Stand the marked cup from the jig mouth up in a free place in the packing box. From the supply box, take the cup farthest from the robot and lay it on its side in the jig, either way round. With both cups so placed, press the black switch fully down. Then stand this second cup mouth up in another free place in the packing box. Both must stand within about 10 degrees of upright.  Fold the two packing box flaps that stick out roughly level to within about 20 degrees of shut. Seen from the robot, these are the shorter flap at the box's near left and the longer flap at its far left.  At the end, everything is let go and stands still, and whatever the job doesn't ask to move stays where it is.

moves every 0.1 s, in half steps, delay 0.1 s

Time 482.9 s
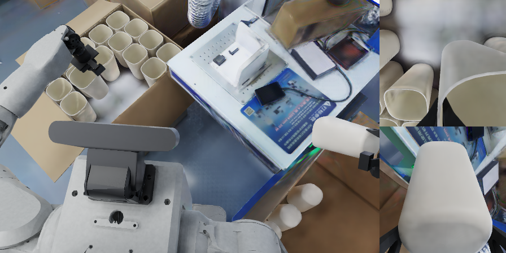C568 R619691312478577560498438578088e593700191 L388740412504600505434506425004e341683311

R456476524498500524490e525476508 L518582502489502507497
R456478522498498524490e525474506 L516580505491502507497
R454480524496498524490 L516580505491500507497
R450486525494500527490 L516580503491500507497e542518524
R454486524496498524490 L516570501492502505497e536514523
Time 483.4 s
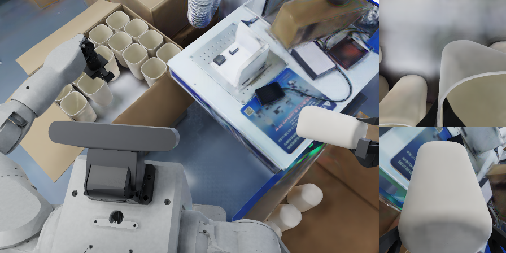C568 R608685317461570560512440579088e598696194 L390759413497600497434496425004e349689315

R448484529498498528490 L512552503
R441482531499500534490 L508540505
R458486522500500522490 L506528501
R463494517495498514490e515486511 L503518494496500502523
R460494520489498515490e521478512 L505510493498502502523
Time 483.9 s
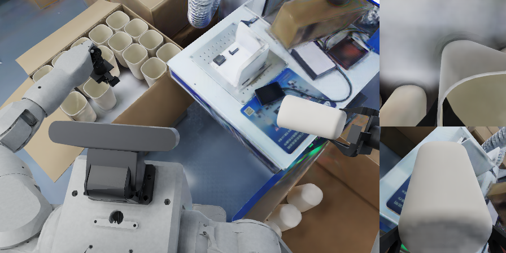C568 R596682324446560558526446580088e600696198 L391769414496600496434494425006e354691318

R440496527483496518490 L510486495498502500520
R430502530480494518490 L508462495498502500505
R450500521487496513490 L510464497
R465496517491496509490 L508450501
R469496515493498509490 L508440495500500498500
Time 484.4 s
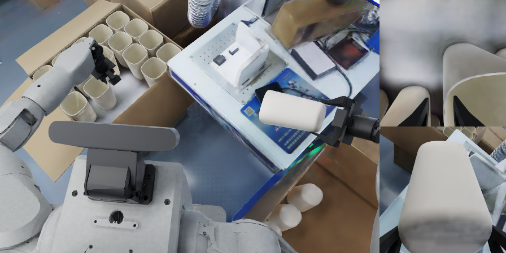C568 R584682329436559550531460587088e606692203 L394763414496600495433493426027e353690318

R467502515491496509490 L511436491
R461506515489496511490 L521436488505504490500e465468491
R455506518487496513490 L532440481508508481500e458468482
R454506520487496513490 L532440475508510479500
R469502515491496507490 L516460480505506488500
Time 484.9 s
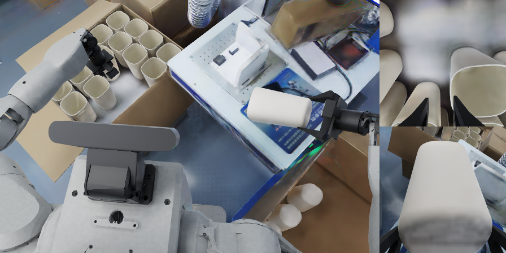C568 R574683333429556543532471590088e609689208 L400746412506600499430503429027e347684317

R467502515491498509490 L522466476505506486500
R460506520489498513490 L536460471506508481500
R450508521487496513490 L541454464506512479500
R450510521485496513490 L535450469506510481500
R452504522487496513490 L535450469506510481500
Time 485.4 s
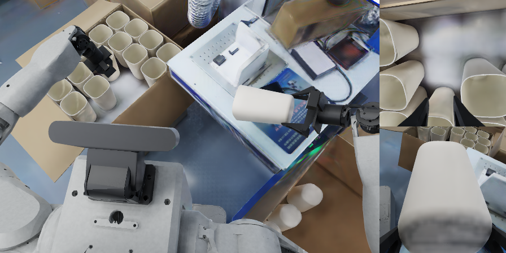C568 R563686337422552536533485593088e612687214 L407734407522598504428519434027e340681311

R454504522487496513490 L539450468506510479500
R454504520487496513490 L539452466506510479500
R452506522487496513490 L537452467506510479500
R452504522487496513490 L537452469506510479500
R454502522487496513490 L537452469506510479500
